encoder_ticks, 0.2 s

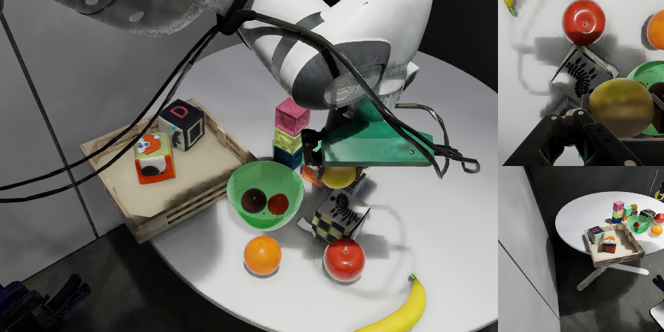R joints -25 29 5 -100 5 132 -62, 640 -213 210, 8 9 -99, -62 78 2, 57. Camera 162 -402 746, 54 42 -73, 62 -79 0
1768,2378,2104,906,2106,3549,1345,57

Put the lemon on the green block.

1847,2496,2098,1092,2074,3492,1471,18
